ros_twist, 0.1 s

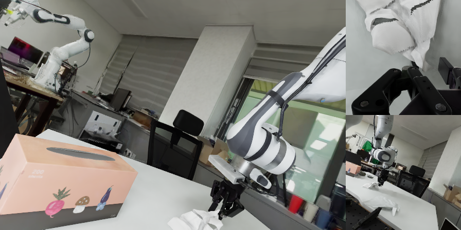R 523 21 63, 14 2 -99, 99 10 14, 37. Camera 43 465 261, 95 -31 7, -30 -85 44

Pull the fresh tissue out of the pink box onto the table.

twist: {linear: {x: 0.000, y: 0.000, z: 0.000}, angular: {x: 0.02, y: -0.01, z: 0.00}}
gripper: {position: 0.060}
